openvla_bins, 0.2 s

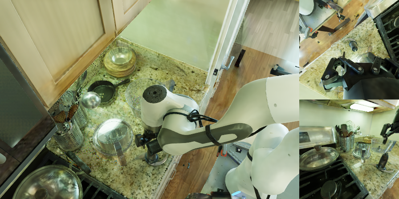R 17 176 955, 0 57 82, -91 33 -23, 87. Camera 1087, 0 -57 -83

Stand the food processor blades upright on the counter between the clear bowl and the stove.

done
